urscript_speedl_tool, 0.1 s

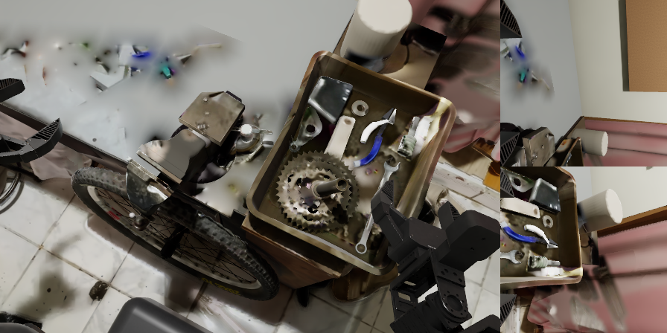R 277 652 173, 20 49 85, 93 17 -32, 94. L -326 616 316, 66 27 70, 73 3 -69, 94. Camera 1569, 1 95 31, 100 -1 0

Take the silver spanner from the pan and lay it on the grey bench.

speedl(in_tool([-0.109, 0.034, 0.001, -0.26, -0.37, -0.07]), a=5) # right
rq_move(0) # right
speedl(in_tool([0.000, 0.000, 0.000, 0.00, 0.00, 0.00]), a=5) # left
rq_move(0) # left
